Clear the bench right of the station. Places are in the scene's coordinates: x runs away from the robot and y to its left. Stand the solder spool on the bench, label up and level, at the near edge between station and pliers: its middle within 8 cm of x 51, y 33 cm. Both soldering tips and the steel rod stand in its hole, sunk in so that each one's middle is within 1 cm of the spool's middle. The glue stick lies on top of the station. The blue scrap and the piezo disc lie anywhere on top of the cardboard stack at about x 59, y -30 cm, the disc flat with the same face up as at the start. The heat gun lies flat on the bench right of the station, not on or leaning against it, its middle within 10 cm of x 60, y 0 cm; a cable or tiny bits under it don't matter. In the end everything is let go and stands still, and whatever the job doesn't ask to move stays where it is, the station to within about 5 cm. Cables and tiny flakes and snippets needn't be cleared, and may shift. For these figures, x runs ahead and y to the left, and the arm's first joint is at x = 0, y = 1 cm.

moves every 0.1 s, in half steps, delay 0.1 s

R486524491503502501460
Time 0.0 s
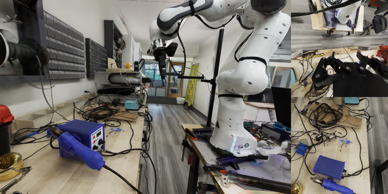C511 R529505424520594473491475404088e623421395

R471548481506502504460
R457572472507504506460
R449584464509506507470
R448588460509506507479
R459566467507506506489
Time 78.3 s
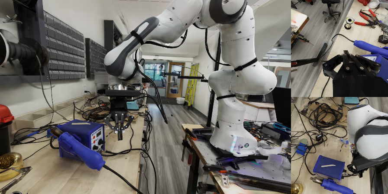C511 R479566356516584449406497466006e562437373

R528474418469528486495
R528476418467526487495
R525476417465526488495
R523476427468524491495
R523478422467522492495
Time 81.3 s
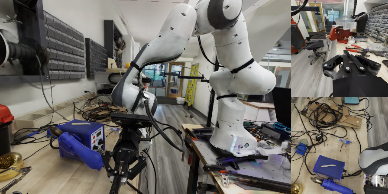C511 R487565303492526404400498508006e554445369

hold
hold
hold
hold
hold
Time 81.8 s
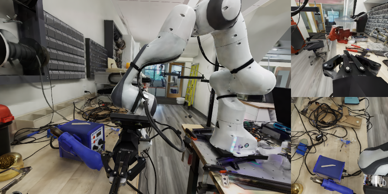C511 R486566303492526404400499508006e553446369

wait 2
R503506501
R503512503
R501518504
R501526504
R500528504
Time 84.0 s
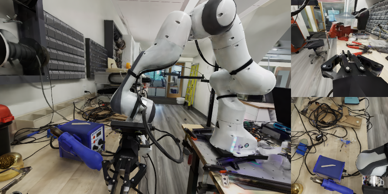C511 R487573304493527404400499507018e550450368

hold
R498490501
R498482501
R498468522
R497454546504502499500
R499450574514504499500
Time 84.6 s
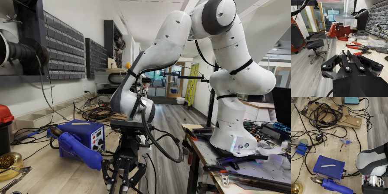C511 R486572304492526404400499508018e550449368

R506450597524504495500
R516454606529506493500
R520460606533506491505
R522466605535506491505
R522472605535508491500
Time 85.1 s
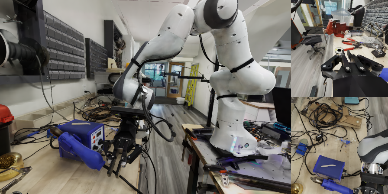C511 R482567320488538408401497511020e555442373

R519478604535508491500
R518482605535508491500
R515484604535508491500
R510486603535508491500
R509486604534508489500
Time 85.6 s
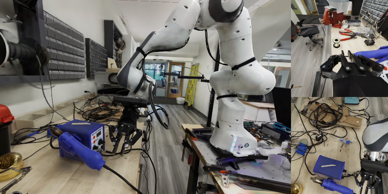C511 R480566339485556419401497516023e563435378

R506488603534508489500
R503490602534510489500
R498492600534510489500
R496494598534510489500
R491494598535508491500
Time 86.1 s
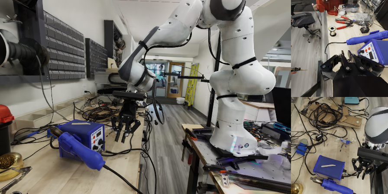C511 R478567358485572432402498520023e566433381

R484494596533508491500
R480494596533510491500
R475496596532510489500
R471500595534510489500
R468504594534510489500
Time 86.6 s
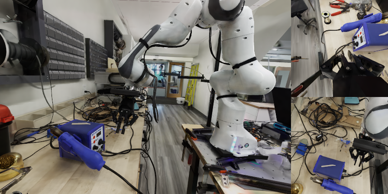C511 R474567376485584448403498525023e567432382

R464512596536510488500
R462518594536508488500
R458520596538508487500
R454522597538508487500
R453522598538510487500
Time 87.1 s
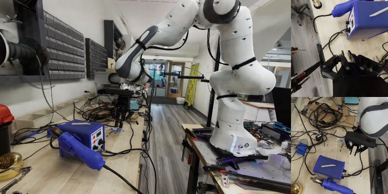C511 R468569392488593465405499530023e563435381

R452522596538510487500
R451522594536510488500
R452522585534508489500
R456520575530506488500
R463516564526506490500
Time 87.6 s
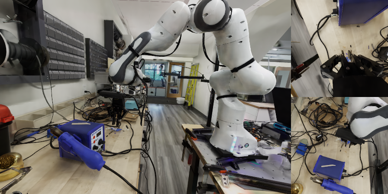C511 R461573408493598483406499535023e555441378

R471510548520504492500
R480508538518504491500
R487506533516504492500
R492504529514504492500
R493504526514502492500
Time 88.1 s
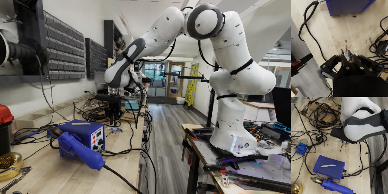C511 R456577416495600493407498537023e549448376

R494502524512502491500
R494502522512502491500
R495502521512502491500
R497498520510502492500
R501494514508502493500
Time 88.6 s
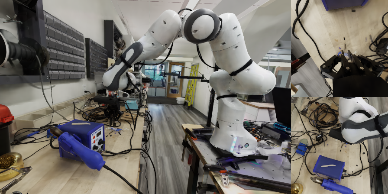C511 R454579419497600497407498537023e547451375

R503490512506502493500
R504488509506502493500
R505486507504502494500
R507486506504500494500
R507486506504500494500
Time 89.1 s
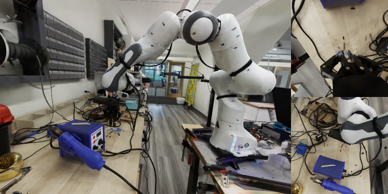C511 R454580420497600499408498538023e546452375

R504488505
R503492501
hold
hold
hold
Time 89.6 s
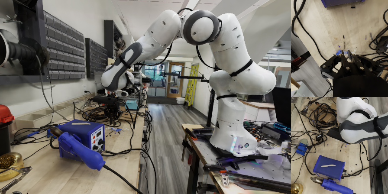C511 R454578420500600501408499538023e546452374

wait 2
R495516487
R488530470501498502500
R482540460
R477544453501496502500
R474540461
R475536475
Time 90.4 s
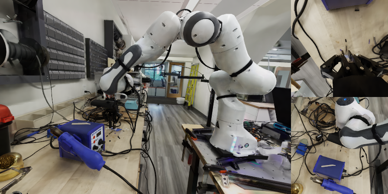C511 R454582415502600501407502536023e545454372

R479532489498500507500
R480526497498500507500
R480526499497502508500
R480524497497502510500
R480524497495502510500
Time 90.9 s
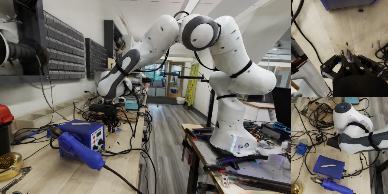C511 R454587413504600503406502535023e543457370

R480524497495502510500
R481520497495502509500
R481518497495502509500
R481518497495500509500
R483518496495500509500
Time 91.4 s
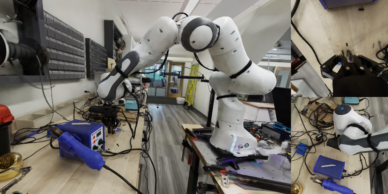C511 R453589413503600503407502536023e542459370

R481516497495500509500
R481512497495500509500
R481512497495500509500
R481512497495500509500
R486510497497500508478
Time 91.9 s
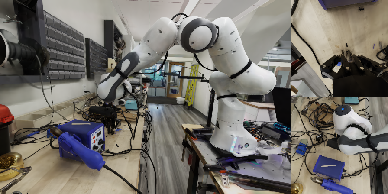C511 R453590413502600502407501536023e542459371

R490510497498500505478
R495510498499498503480
R499510496499498503490
R499510498
R499510498
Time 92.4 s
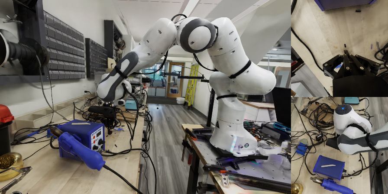C511 R451590413500600501407500536004e542459371

R499510498
R499510498
R499510498
R499510498
R499510498
R499510498
R499510498
R499510498
R499510498
R499510498
R499510498
R499510498
R499510498
R506488487
R511466474
R525452449489498504496
R539438429480496508496
R554430419472494511496
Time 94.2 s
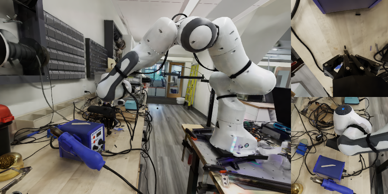C511 R451589410499600500406499535004e543458371

R564426412468492512496
R572428409466492511496
R575432406464492512496
R574438404464492512497
R572442405464492512497
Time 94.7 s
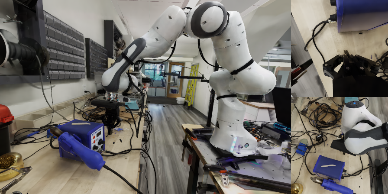C511 R457581395493598481405499531004e551447374

R571444408466492511497
R569446408466492511496
R567448409466492511497
R567448409465492509496
R567450407465492509497
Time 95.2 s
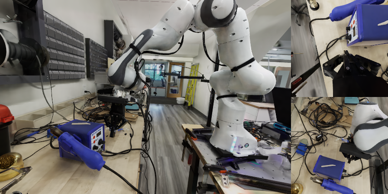C511 R464575379488592462404498527004e558439377

R567450403464492508497
R565450402462490506497
R565450402462490506497
R561452403462490506497
R559454404462490506497
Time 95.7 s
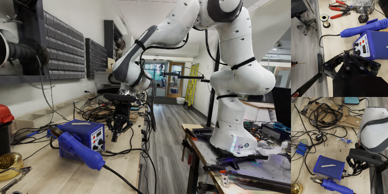C511 R471571361485581444403498523004e563435379

R556456403464490506497
R554456403463490504497
R553458404463492504497
R550460403463492504497
R548462404463492504497
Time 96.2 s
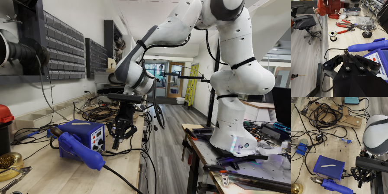C511 R477567343486567427402499518004e564434379

R546464404463492504497
R543470406463492504496
R538476406465490503497
R534484407464490501497
R529490409466490501497
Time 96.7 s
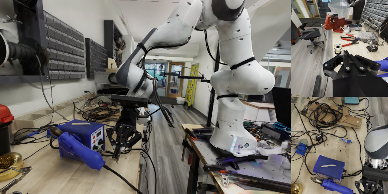C511 R482562325488549414401498513004e563435378

R521494417468492500497
R513498428472494500497
R507498441477494501497
R505498457483494500497
R505500468487496499497
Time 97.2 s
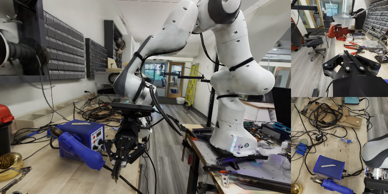C511 R485562310491534406400498510004e558440376

R507502474488496498497
R508502477490498497497
R509504479493498498497
R509504479493498498497
R509502479493496498497
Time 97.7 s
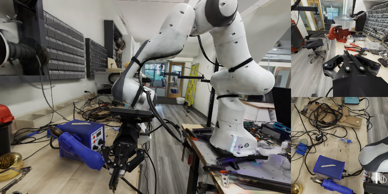C511 R485564306491529405400498509004e555443374

R510502481493496498497
R509502486495498498497
R509500490495498498497
R508496493
R509492494
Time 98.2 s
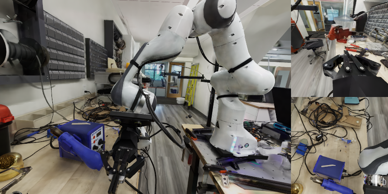C511 R485565303491528404400498508004e553444374

R509492496
R509492496
R508494499
R506496500
R507498502
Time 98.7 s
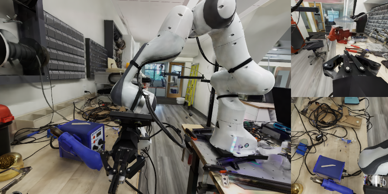C511 R486564303492526404400498508004e553444373

R505500502
R505500502
R505500502
R505500502
R504500500
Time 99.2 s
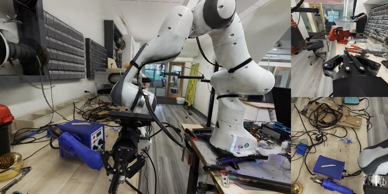C511 R486564303492526404400499508004e553445373

R504500499
R504498499
R504498499
hold
hold
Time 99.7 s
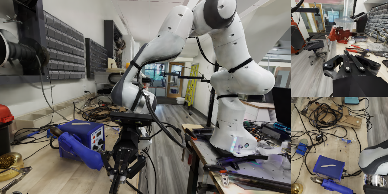C511 R486565303492526404400499508004e553445373

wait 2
R501504502
R501510502
R501520504
R501528504
R500536504
R499540503
R497540503
R492538501
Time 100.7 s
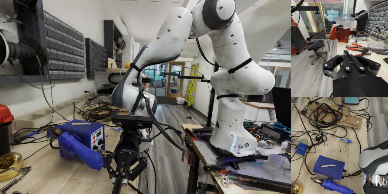C511 R488568304493527404400501508004e552446373

R489532500
R487528499
R487522499498500505514
R485516500498500505514
R485514500498500505513
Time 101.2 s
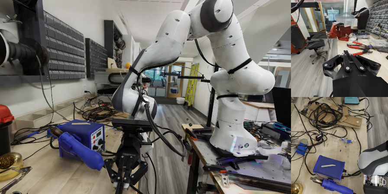C511 R488571304493528404400502507009e550448372

R484512498498500505500
R484510498498500505500
R487510499
R489508500
R494504500
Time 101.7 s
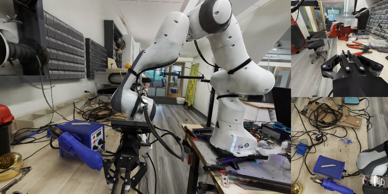C511 R487572304493527404400500507018e549449372

R496500500
R499498498
R500496496
R500486496
R501478497
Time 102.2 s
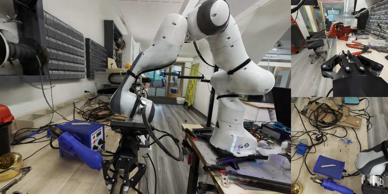C511 R486573304493526404400500507018e548450372

R501464523503498501500
R502450549506496500500
R511448577514486499500
R523448598523478498500
R532454597526476496500
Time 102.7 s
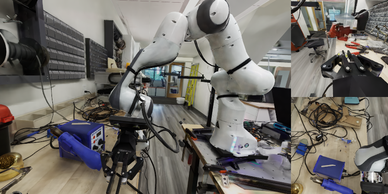C511 R485570309496529404400497504018e550448375

R536460598528476495533
R540468596531474496533
R540474590528476495531
R535480594529474497522
R527482597532474498512
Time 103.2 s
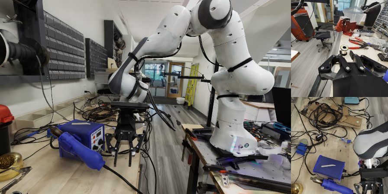C511 R488565326510543410401497488043e555442379

R521482593530474499500
R514482596530474501500
R508482598529474504500
R506484592529476504500
R503484595527474504500
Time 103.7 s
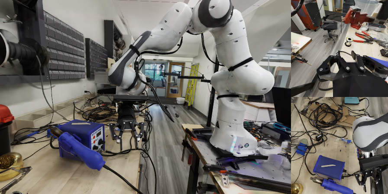C511 R490565343522558422404497471051e557439382

R500484599530474505500
R500484592527476504500
R494486595528474506500
R491486598527472509500
R489488592525474509500
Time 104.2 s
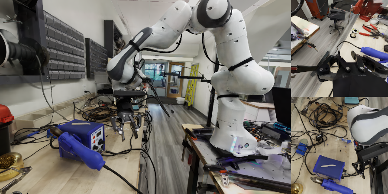C511 R489565360529571436410498456051e558438383

R484490596526472511500
R479494601527470513500
R477496595525472514500
R470500598526472516500
R462506601527470519500
